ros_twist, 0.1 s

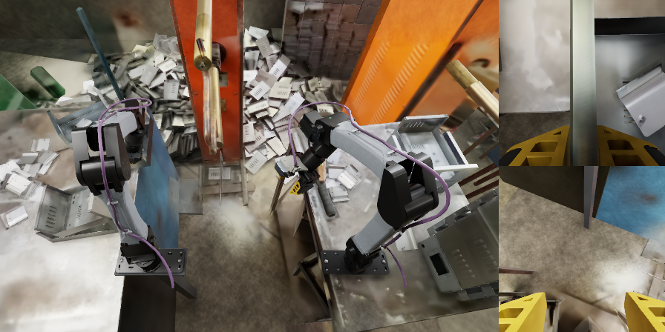R 199 -101 152, -32 56 -77, 87 50 0, 50. L 353 444 51, 3 44 -90, 99 10 8, 12. Camera -199 22 899, 52 -1 -85, 0 -100 1

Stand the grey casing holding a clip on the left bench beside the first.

right_twist: {linear: {x: 0.000, y: 0.000, z: 0.000}, angular: {x: 0.00, y: 0.00, z: 0.00}}
right_gripper: {position: 0.050}
left_twist: {linear: {x: 0.002, y: -0.002, z: -0.016}, angular: {x: -0.04, y: 0.01, z: 0.01}}
left_gripper: {position: 0.000}
